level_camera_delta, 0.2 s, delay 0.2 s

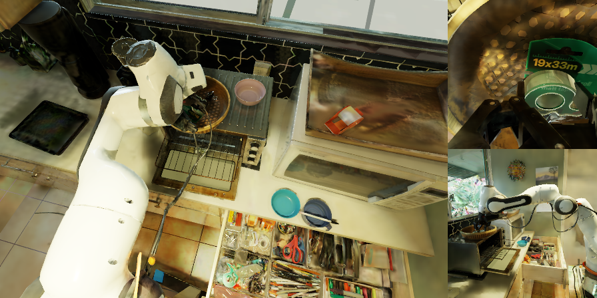R -95 598 484, 22 92 32, -84 2 54, 57. Camera 882, 0 89 46, 100 0 0

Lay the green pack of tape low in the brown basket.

R500497497503499501460
